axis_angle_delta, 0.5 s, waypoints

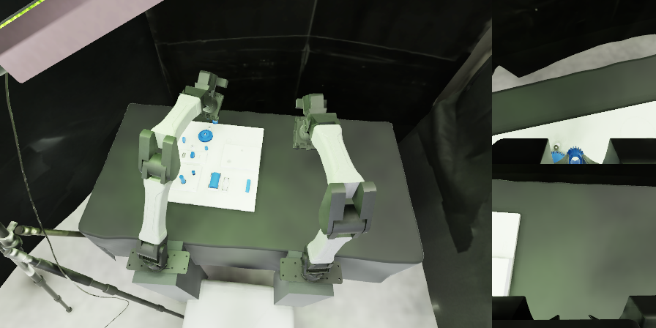R 378 -212 151, 50 0 -86, 0 -100 0, 32. L 536 123 94, 57 -14 -81, -26 -96 -1, 13. Camera -170 -43 932, 52 3 -86, 6 -100 1

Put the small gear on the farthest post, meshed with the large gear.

right position: 0.0 0.0 0.0; rotation: 0.27 0.77 0.58 0.1; gripper: 3.2
left position: 0.9 2.6 -2.3; rotation: 0.03 0.76 -0.65 2.2; gripper: 0.0
